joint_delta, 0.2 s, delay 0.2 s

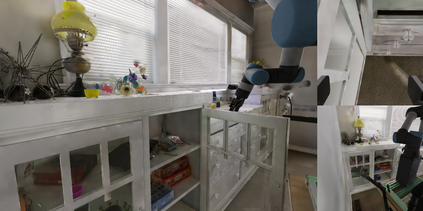R joints -250 -40 112 -173 -70 -59, 405 -486 263, 38 -6 -92, -16 -99 0, 85. Camera 193 554 421, 61 -79 -11, -79 -61 -2

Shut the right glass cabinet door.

R509507549396526561501
